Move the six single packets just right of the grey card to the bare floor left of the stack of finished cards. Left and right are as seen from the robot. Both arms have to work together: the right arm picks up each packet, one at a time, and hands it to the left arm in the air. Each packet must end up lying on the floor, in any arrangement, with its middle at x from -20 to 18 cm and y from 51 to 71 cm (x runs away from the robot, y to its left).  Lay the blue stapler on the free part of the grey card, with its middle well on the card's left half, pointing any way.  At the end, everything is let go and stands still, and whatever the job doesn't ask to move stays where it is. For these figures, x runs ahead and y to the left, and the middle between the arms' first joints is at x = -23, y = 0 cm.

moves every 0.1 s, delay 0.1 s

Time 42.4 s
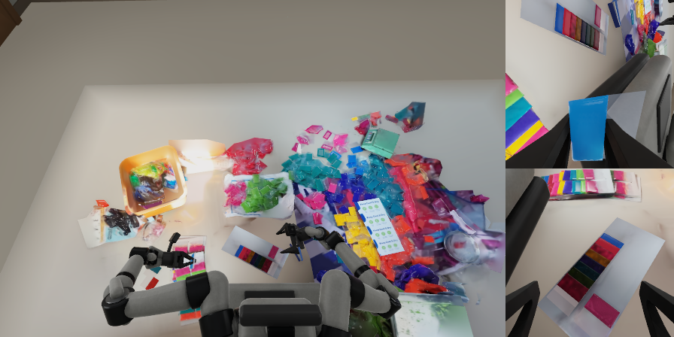C556 R528823363417554484483503599084e607763294 L431821341581558509558422479026e406723284

R540509503502503487500 L471510483501505513500
R541509503502503486500 L471509484502505513500
R540509502501503486500 L472509484502505512500
R540509502501503487500e510486494 L472510482501505512500
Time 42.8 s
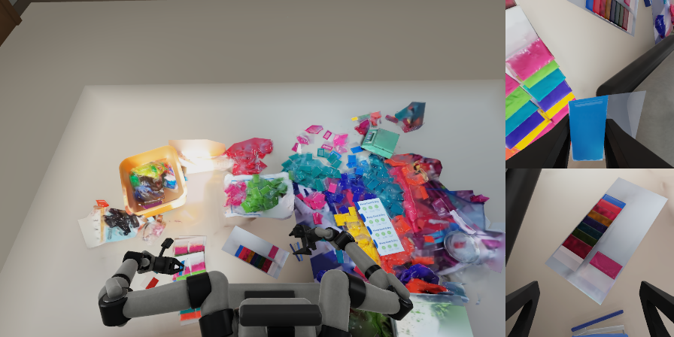C556 R543827363428568488487504599084e612756293 L420825334571571505569433474026e406719283

R540509503502503487500e509487494 L472511483501504512500
R539510501501503487500 L471511483501504513500
R538514497500503487500 L470512483501505513500
R538513498501503487500 L469512483501505512500
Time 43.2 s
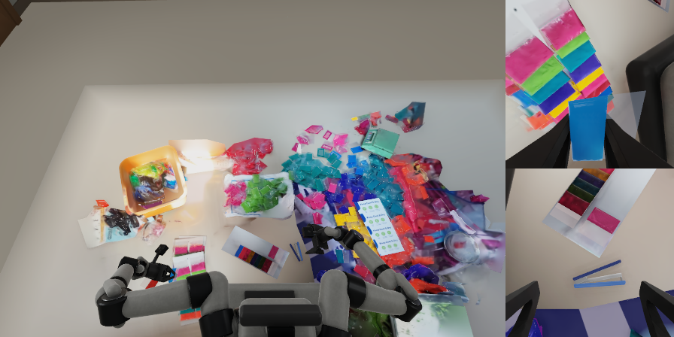C556 R559831364442581493492503600084e616750291 L409830327557582502578446469026e406716282

R538512499501503487500 L470512483501504512500
R538512498500502487500 L467513482501503513500
R538513499501502487500 L466513483501504514500
R539514499501503487500 L467513483501504513500
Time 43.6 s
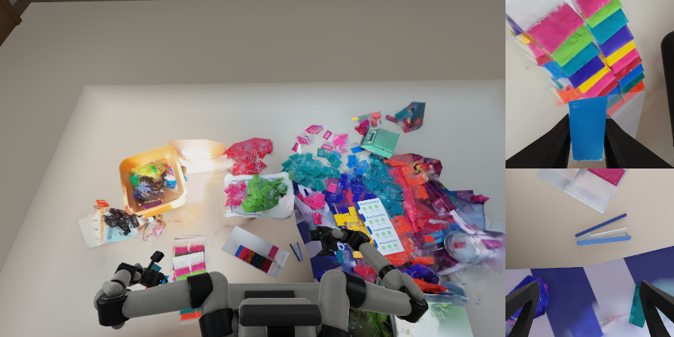C556 R571834364454589495494503600084e617747290 L400835321545589501584458465026e407716282

R540516498500504487500 L469514483501504513500
R540517497500504487500 L468515482500504513500
R538518497500503487500 L470517483501504513500
R538518497500503487500 L470518484501504513500
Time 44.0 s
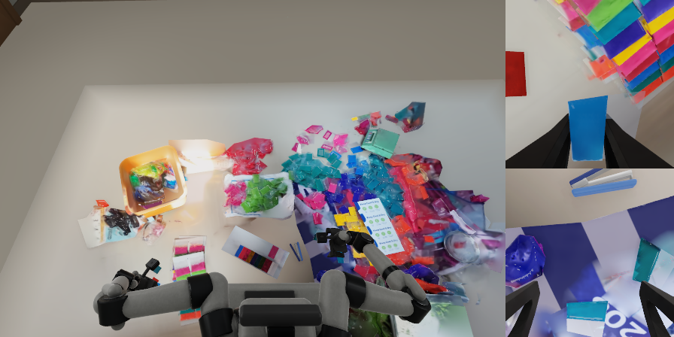C556 R585840364470595497498503600084e618745290 L389841315529596500588474460026e406717282

R534519497501503487500 L475520485501504511500
R528518498501503489500 L480519487501504510500
R520515497500502493500 L484514491501503508500
R515514499500502494500 L488512495501503507500
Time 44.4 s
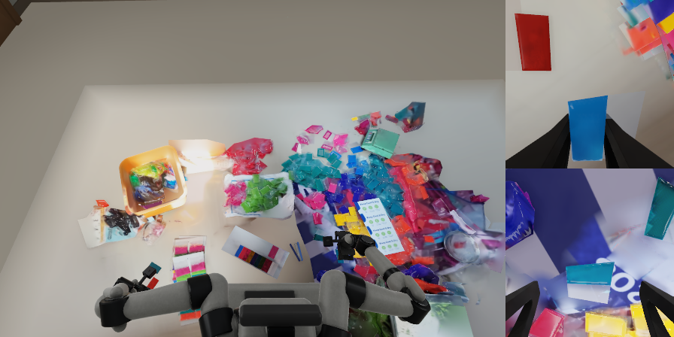C556 R597847363484599498502502600084e617747289 L382848310516599500589485456026e406722281

R511513500501502493500 L488512496501503507500
R509513500501502494500 L490511497500502506500
R507511499500501496500 L491509497500502505500
R507507500500501497500 L491505499500501505500
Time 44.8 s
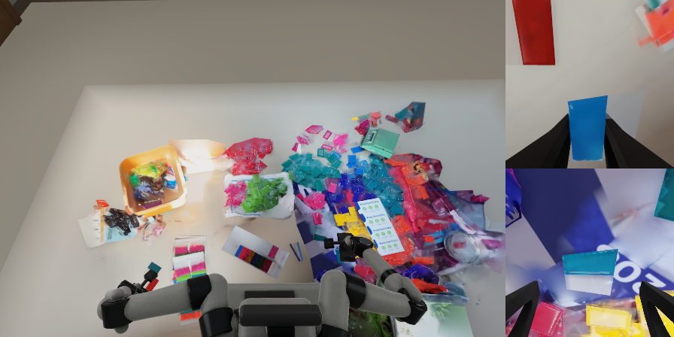C556 R601851363492600499503501600084e616749290 L380852308509600500588492454026e406725281

R505507500500501496500 L492505499500501505500
R504508500501501496500 L492505500501502505500
R502509500500501496500 L494506499501502504500
R504508501500502495500 L494507499500502504500
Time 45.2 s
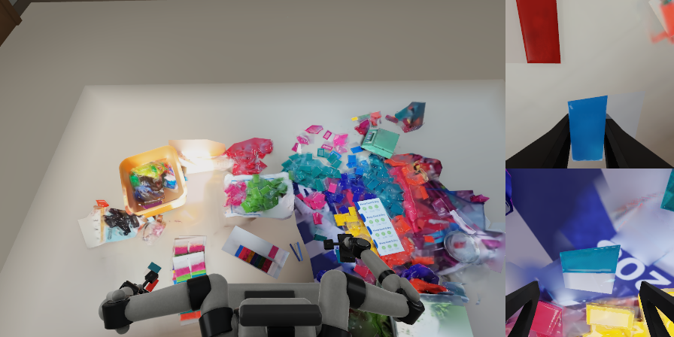C556 R602854363498600500504500600084e615752290 L379855308504600500588496452026e406727280

R502506500500501497500 L494505500500501504500
R501503500 L494502500500501503500
R503501500 L494500499
R503501501 L495500499
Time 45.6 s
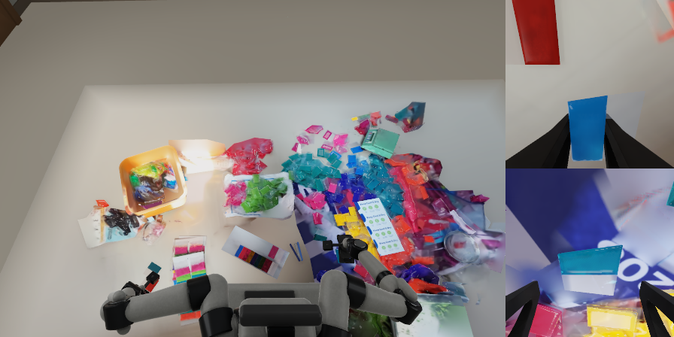C556 R602855362499600500505500600084e615753290 L379856308502600500588498452026e406728280

R503501501 L495499500
R502500501 L495499500
L495499500
L496500500
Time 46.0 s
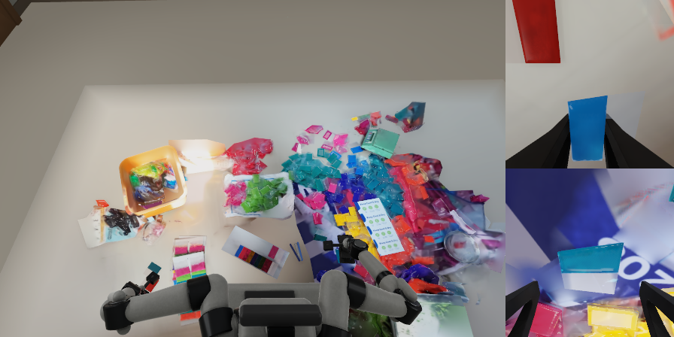C556 R603856362500600499505501600084e615753290 L378856308502600500587499452026e406728280

L498500500
hold
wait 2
R499511500 L500513500
R499522500500501500500 L500526500
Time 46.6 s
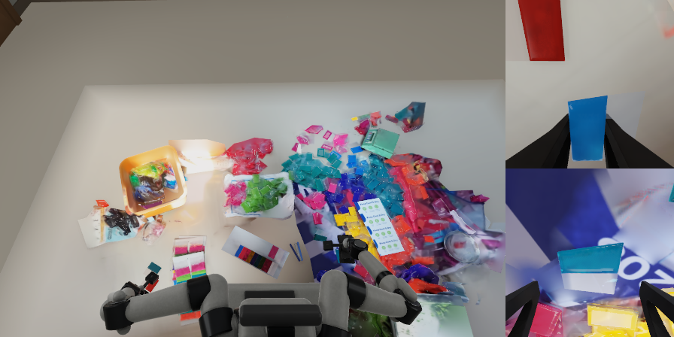C556 R603856363501600500505500600084e614755290 L376857308500600500587500451026e406731280

R498525499 L504527497
R496522499 L507522495
R497514500 L502511498
R499509501 L500504501
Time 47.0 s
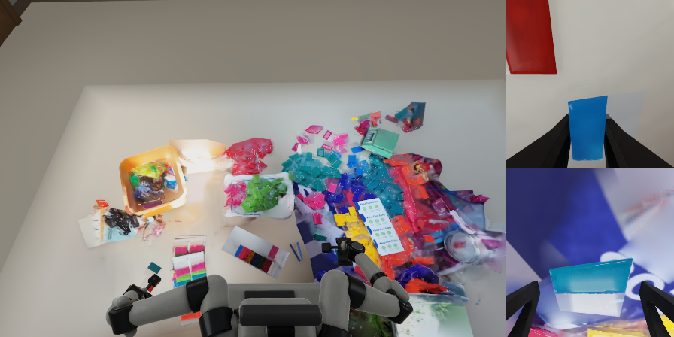C556 R603865362500600499507501600084e611760291 L377866307500600500587500451026e406738279

R500504502501500500495 L500501501500500500518
R501501501501500500495 L499499501500500500518
R501499501501500500492 L500500500500500500512
R502499501501500500492
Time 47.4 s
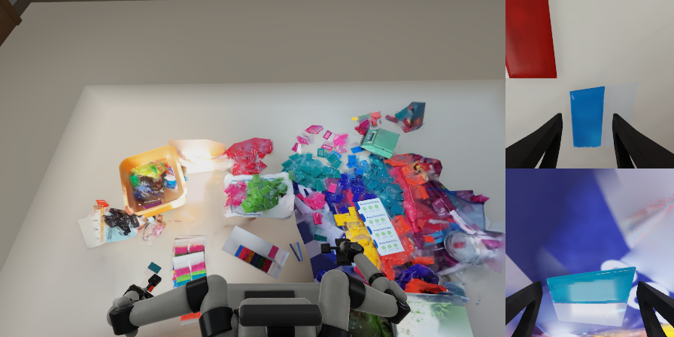C556 R602866362500600499506501600077e610761291 L377866308500600500587500451042e407739278

R502500500500500500492
R501500500500500500492
R501499500500500500492
R501500500500500500492
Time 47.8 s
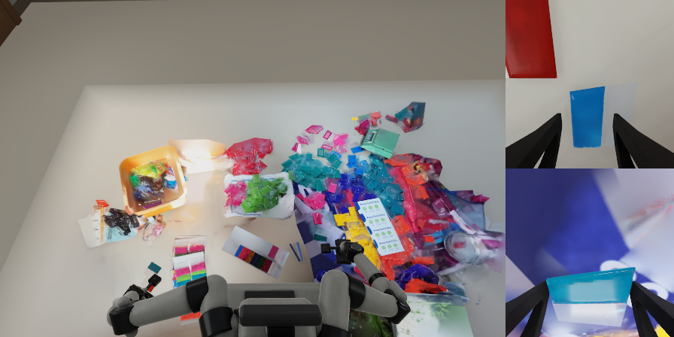C556 R602866362500600499506501600067e610761291 L377866308500600500587500451043e407739278

R500500500500500500492
R500500500500500500492
R500500500500500500506
hold
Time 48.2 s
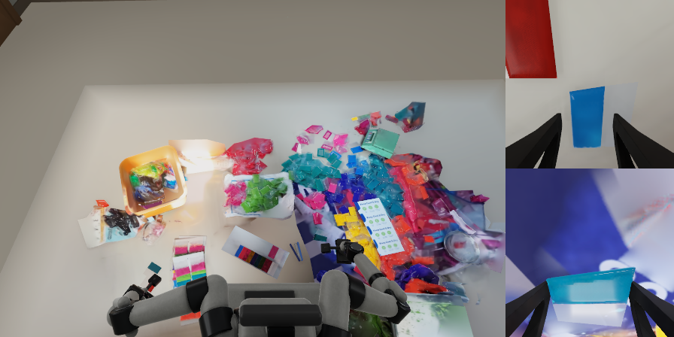C556 R602866363500600500506500600065e610761291 L377866308500600500587500451043e406738279

R499488500 L500489500
R499476500 L500479500
R489462500500500504500 L509464507500498495500
R481453500499499507500 L517455518501497491500
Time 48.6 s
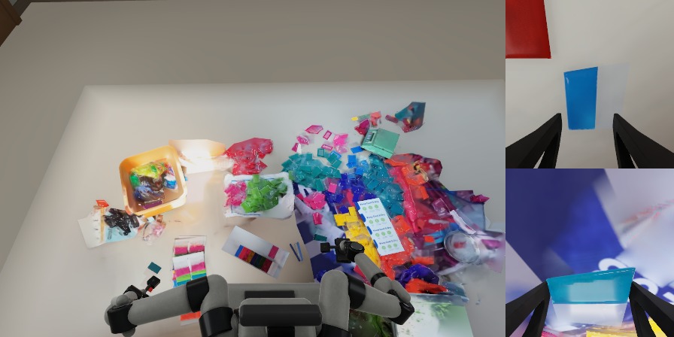C556 R599859362497600501505500600066e613756290 L378860305502600498588497453043e406732279

R467456500498497510500 L527457525502497488511
R461463502499498511500 L534463526501497486511
R463472501499498511500 L536474521500497486506
R468477500499498509500 L532480516499497489500
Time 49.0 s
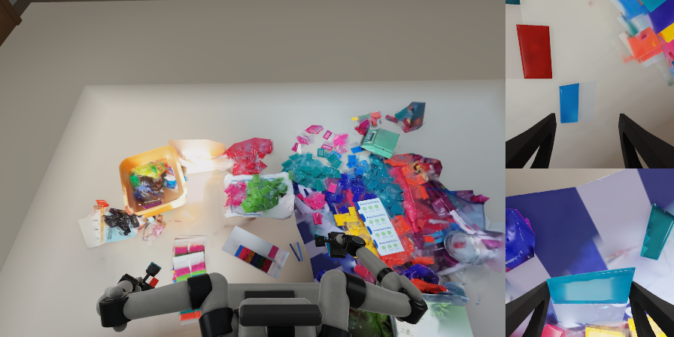C556 R583843363480598500502501600066e617748290 L388845315519598500589483457052e406720281

R472479499498499508500 L529482513499497490500
R481485500499499506500 L521487509500498493500
R482484501499499505500 L521486511500498493500
R476482500499499507500 L526484511499497490500
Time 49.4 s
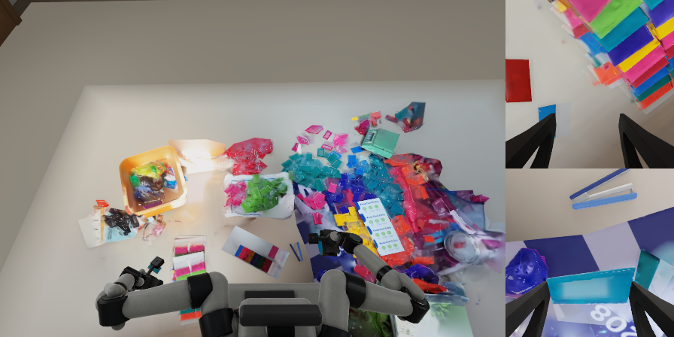C556 R574837363471596498500502600066e617746290 L395840319528596499588475460052e407716282

R468477501499498509500 L531481516500497489500
R480484501499498506500 L521486512500498493500
R481485501499499505500 L521486511500499493500
R474482501499499507500 L525483513500498491500
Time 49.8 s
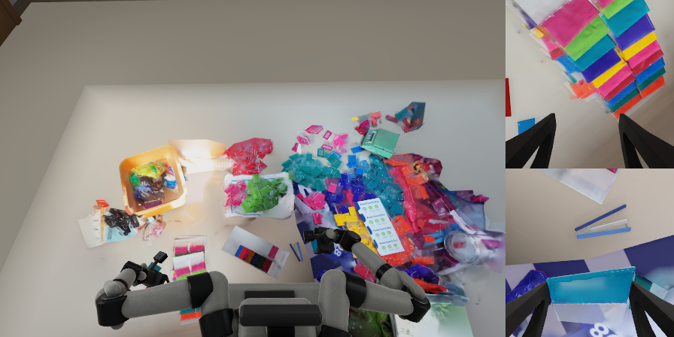C556 R565831363462593496498503600066e617745291 L403835323538593500586465464052e407713282

R466477501499498509500 L531479517500497489500
R478484502499498507500 L521485513500498492500
R481487501499498507500 L523484513500499492500
R479487500499498509500 L530481515500498490500
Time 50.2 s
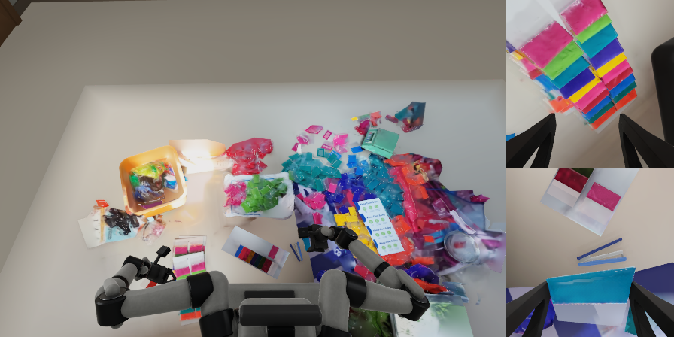C556 R555824363453588495496504600066e617746292 L410829327547588500583456467052e407711282

R477486500499498510500 L532479518500497489500
R474485501499498512500 L529479518500497487500
R468485500499497514500 L530481515500496485500
R463486500499496515500 L531484516500496484500
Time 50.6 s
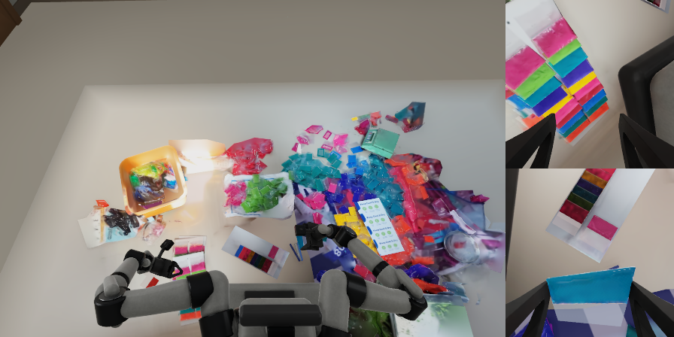C556 R543817364438578493491502600066e615750293 L422821334563578503575440472052e407712282

R464490500498497514500 L529485516499496484500
R463494500498497515500 L529486518499495484500
R461496499498497515500 L527489517499495485500
R461499499498497515500 L528491518500495485500
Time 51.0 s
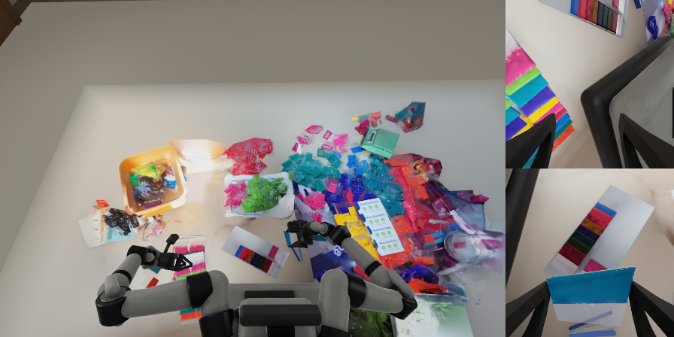C556 R531815365426567490488501599066e611757294 L431816339576565505564427476052e407715283

R460499498498496516500 L529493518500495484500
R460499498498496516500 L529495517499495484500
R460498498498496516500 L529497517499495485500
R460498498498496515500 L531499516498495484500
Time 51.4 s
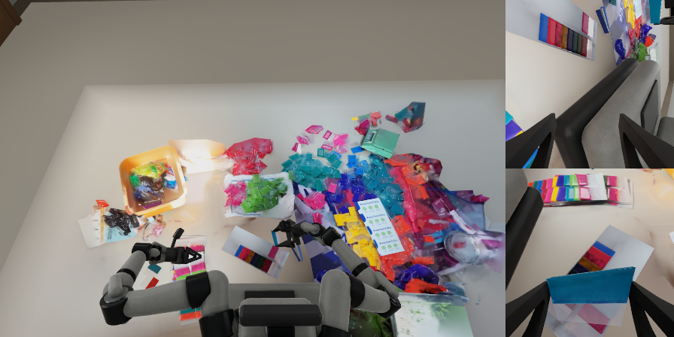C556 R516814365414549486483500599066e603768296 L442814347587549511550416480052e406724284

R460498498498497515500 L530498516498495484500
R459498498499496516500 L530498516499495484500
R460499498499496515500 L530497516499495484500
R460498498498496515500 L530498515499495484500
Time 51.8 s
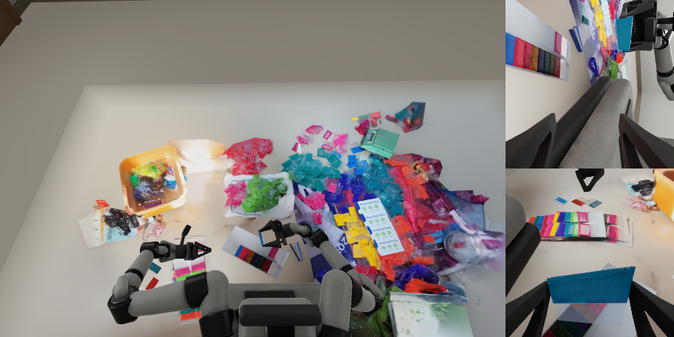C556 R501814366407530482480498598066e592777298 L453814353594530516533407485052e407734286

R460496497499496515500 L530497515499495484500
R460497495499496515500 L530497514499495484500
R463498493499496514500 L529497512499495485500
R475499494499497509500 L519497507499497490500
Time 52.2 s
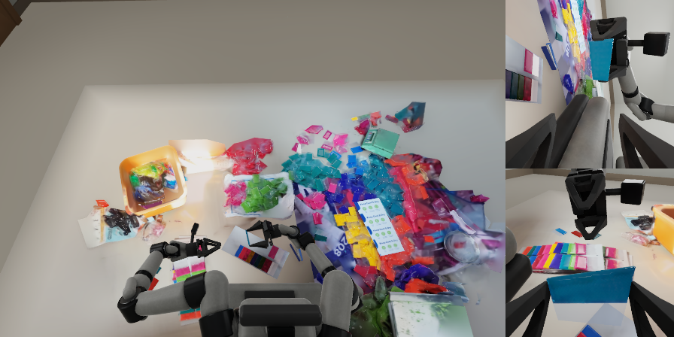C556 R487813365403511478477495597066e580784300 L464814359597511522514402487052e410744288

R479498494499497506500 L515497505499498492500
R480499494500497505500 L514497506499498493500
R480499494500498505500 L515497506500497494500
R483498494500498505500 L514498504500498495500
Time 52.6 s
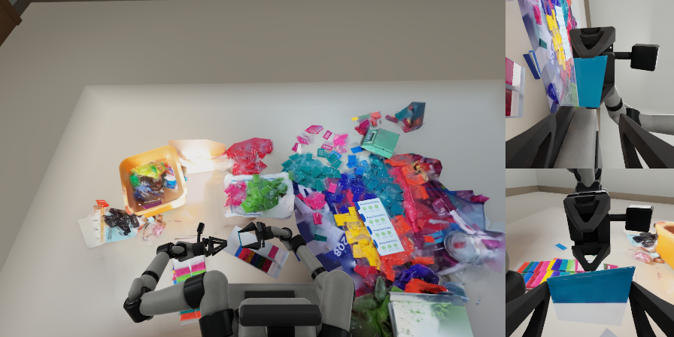C556 R480813364403503476476493597066e573786300 L470813361597502524505401488052e412749289

R489501494500498503500 L509499502500499497500
R491502494 L509497503
R491500495 L509498503
R490500495 L510498502
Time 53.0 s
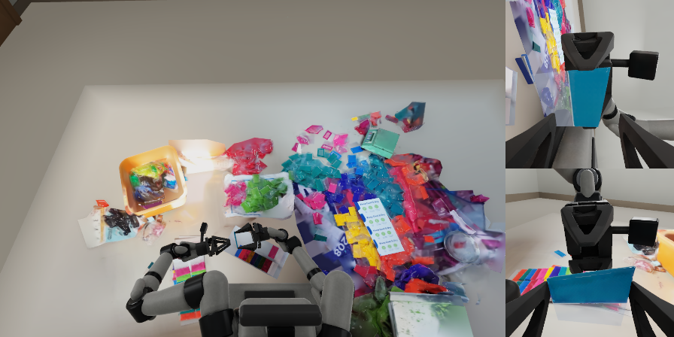C556 R477813362403500475475492597066e569787301 L472813362597501525504401488052e412751289

R491501496 L511497502
R491501496 L511497502
R492501496 L511496502
R494501497 L509495502501500498495
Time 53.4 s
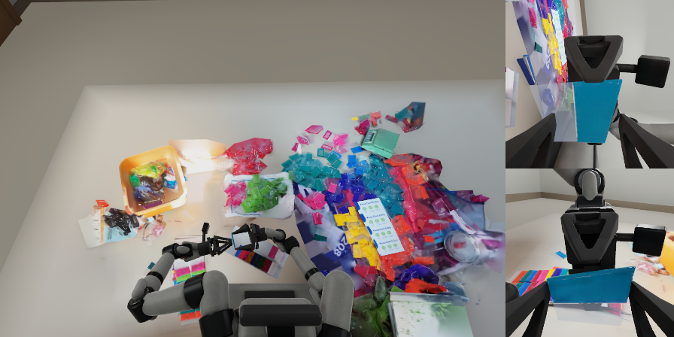C556 R474813361403500474474492596066e568787301 L474814362597502526504401489052e413752289

R497501499 L506495501501500498495
R498501499 L505495501501500498492
R498501499 L505495501501500499492
R498501499 L505495501501500499492
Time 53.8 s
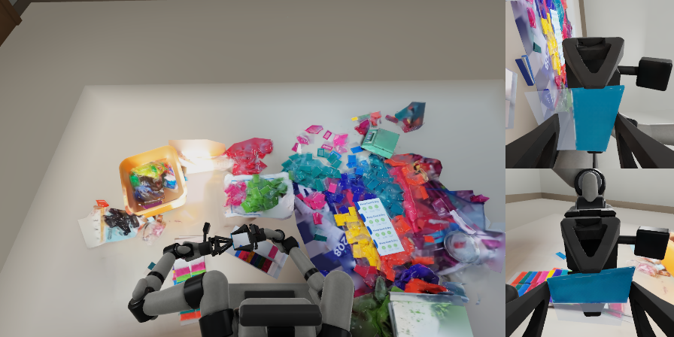C556 R474813361403500474474492596066e568787301 L475814362597501526504401489042e413752289

R498500499 L503497500500500499492
L501498500500500499492
L501499500500500500492
L501499500500500500492
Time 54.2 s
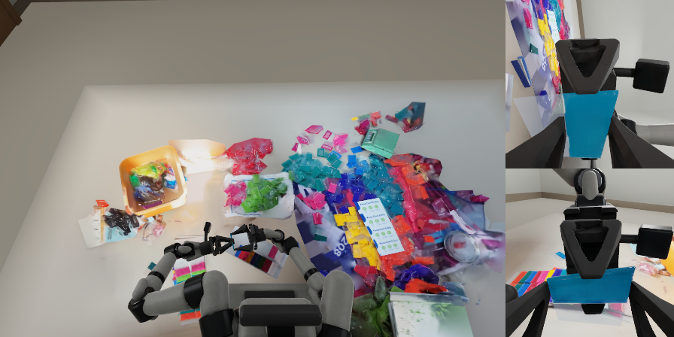C556 R473813361403500474474492596066e568787301 L476813362597500526503401489033e413752289

L501499500500500500495
L501499500500501500492
L501499500500501500495
L500500500500500500495
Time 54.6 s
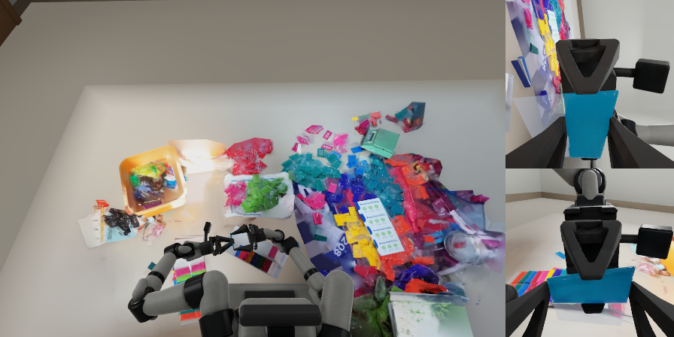C556 R473813361403500474474492596066e568787301 L476813362597500526503401489032e413752289

L500500500500500500506
hold
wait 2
R499500499500500500518
R499500499500500500518
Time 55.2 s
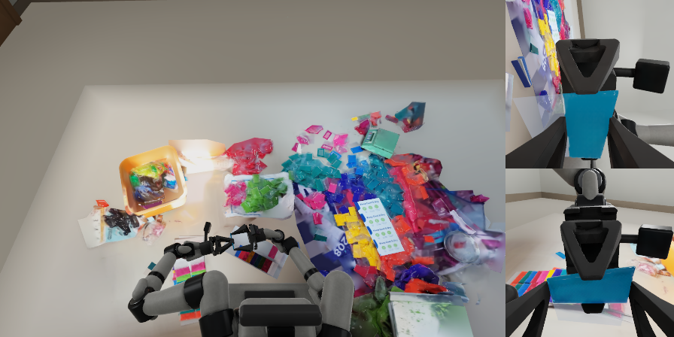C556 R473813361404500474474492596071e568787301 L476813362597500526503401489032e413752289

R501500501500500500511
R503501503
R502501502
R502501502
R508501503 L493500498501501503500
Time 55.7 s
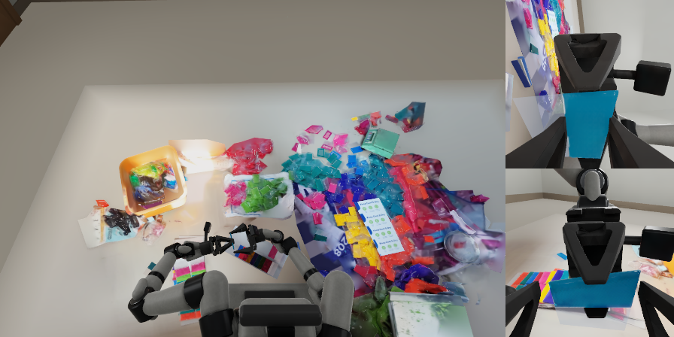C556 R473813360404500473474492596082e568787301 L476813362597500526503401489032e413751289

R513501503 L486501496501502506500
R523502505500501496500 L475503491501503511500
R531504506499502492500 L467503488501504512500
R535505508499503489495 L464504485501504513500
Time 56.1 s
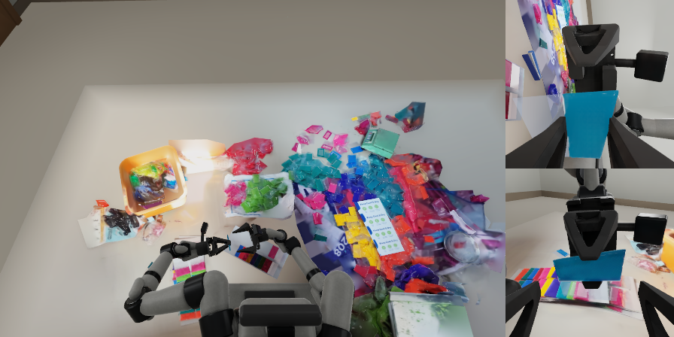C556 R479814361403504474474494596082e572786300 L469814359597510522513402488032e411746288

R534505509500504488495 L465504485501503512500
R533505508500503488492 L466504484502503512500
R534506508500503488492 L467506482501504512500
R534506509500504487492 L467507480501504512500
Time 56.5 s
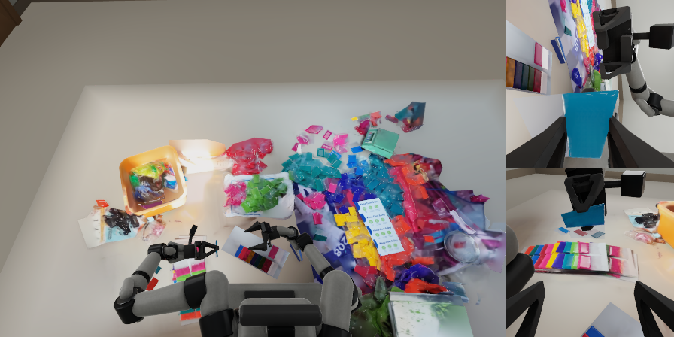C556 R492816365404520478478498597071e583782299 L456815353595526517529405485032e408737286

R534506509500504487492 L468507480501504512500
R534507508500504487492 L469507479501504512500
R534507508500504487492 L469508478501503512500
R533507508500504487492 L469508477500503512500
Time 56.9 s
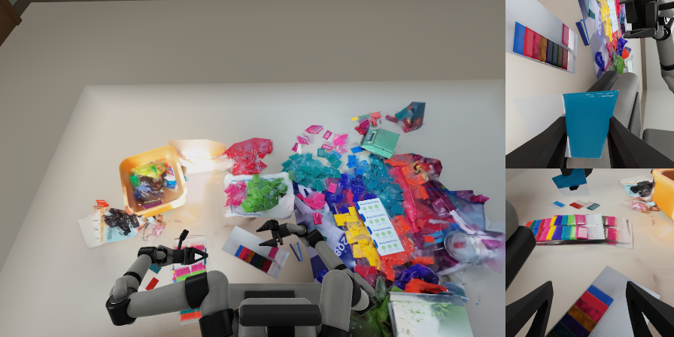C556 R506819368409538484483502599056e593776299 L443818344590542513544412482032e406727284

R533507509500504487492 L468509477500504513500
R534508509500503487495 L469508478501504513500
R534508508500503487500 L469509478501504513500
R534508508500504487500 L469510476500504512500
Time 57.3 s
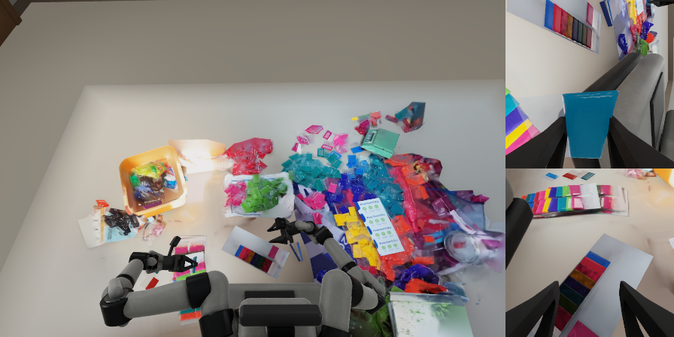C556 R518822371416552487489506599050e599770299 L432821335582556509557421478032e406720283

R533508508501504487500 L470510477500504512500
R534509508501503486500 L470511477501503513500
R534509508500503486500 L470510477501503513500
R533508508500503487500 L470510476500504512500
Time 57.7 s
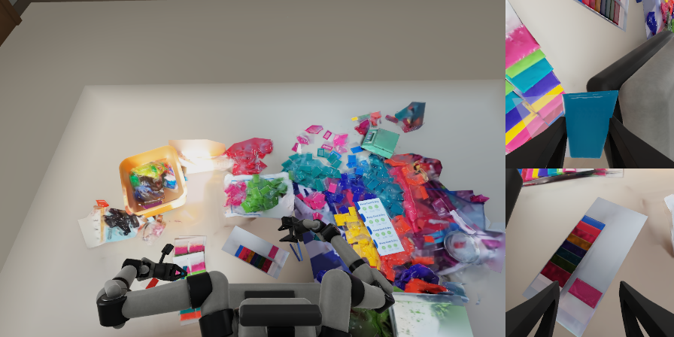C556 R529825374424565490494507600050e603766299 L422825327573568506567430475032e407715282

R532508508500503487500 L470510477501504512500
R532509507500504487500 L470511477501504513500
R533510507501504487500e506493499 L468511475500503513500
R532512505500503487500e504494499 L468511477501503513500
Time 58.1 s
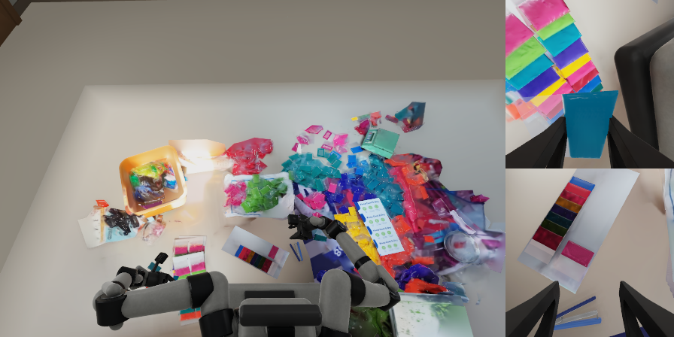C556 R543829378438578495501507600050e605761300 L411829318561579503576443470032e407711281

R531511506500503487500 L468512476501504513500
R532512506499503487500 L467512475500504513500
R534511506499503487500 L465512475500503514500
R533513505499503487500 L465512476500503514500
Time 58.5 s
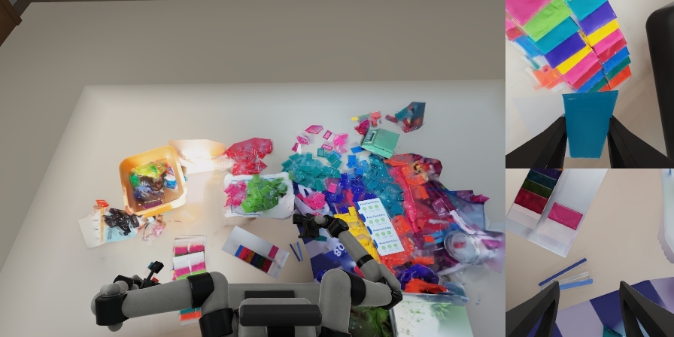C556 R553833381450586498506506600050e606760301 L403834310549587501582454465032e408711281

R532514503499503487500 L466513476500503513500
R532515504499504487500 L467514476501503513500
R530514505499504487500 L467515475501503513500
R530515506499503487500 L468516474500504513500
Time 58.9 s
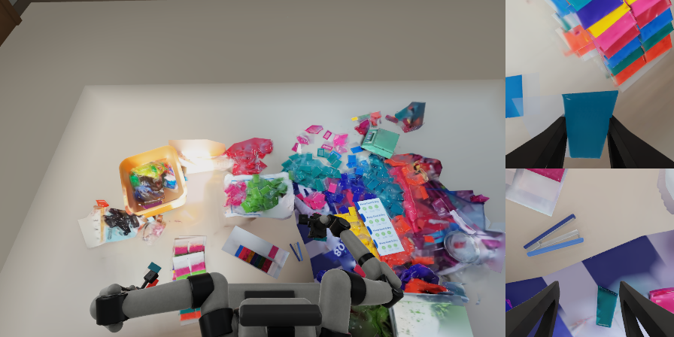C556 R566839383467594499512505599050e606758303 L392840301534594501587469461032e407712281

R526516506500503488500 L469517476500504513500
R522517505500503489500 L474519478500503512500
R519517503499503490500 L477519480500503511500
R513512504500502493500 L482514485500502508500
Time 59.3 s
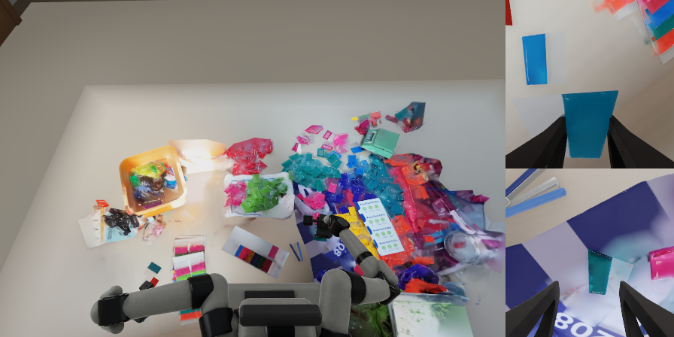C556 R576847384482598499517504599050e604759305 L383847293518598500589483457032e407717280

R509510504500501494500 L486512489500502507500
R508510504500501493500 L486511491501502507500
R506510502500502494500 L488511492500502507500
R503508502501501495500 L489509493500502506500
